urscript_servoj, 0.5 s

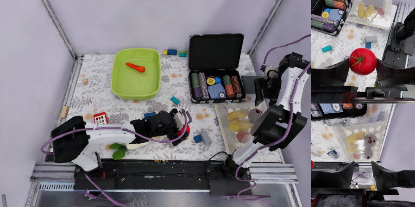R joints -30 97 96 -80 -5 -29, 267 -455 199, 19 1 -98, 0 -100 -1, 59. L joints -68 88 47 12 2 0, 164 -94 129, 31 -82 -48, -93 -36 0, 80. Camera -182 6 950, 51 2 -86, 1 -100 -2
servoj([-0.5179, 1.6996, 1.6790, -1.4005, -0.0952, -0.5030]) # right
rq_move(89) # right
servoj([-1.1905, 1.5386, 0.8219, 0.2044, 0.0299, 0.0035]) # left
rq_move(29) # left

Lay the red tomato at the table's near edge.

rq_move(87) # right
servoj([-1.2827, 1.7401, 0.6821, 0.5970, -0.0265, -0.0219]) # left
rq_move(63) # left
